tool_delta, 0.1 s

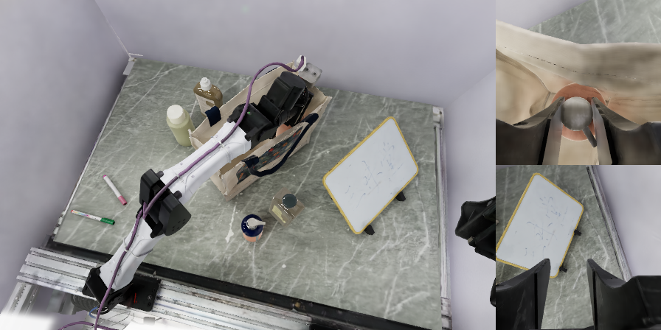R 367 428 85, 39 48 78, 90 0 -44, 44. L 123 653 427, 52 53 67, 78 2 -62, 32. Camera 811, -2 93 36, 100 2 0

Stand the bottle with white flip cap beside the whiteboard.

R500500500500500500501 L504501497499501500468
